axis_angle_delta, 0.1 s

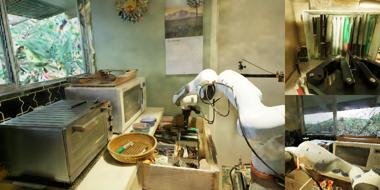R 404 -669 138, 3 -4 -100, -14 99 -4, 10. Camera 190 756 741, 36 -90 -22, -93 -36 -5

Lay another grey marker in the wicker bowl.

position: 0.2 4.6 7.4; rotation: 0.01 0.00 1.00 10.1; gripper: 0.0
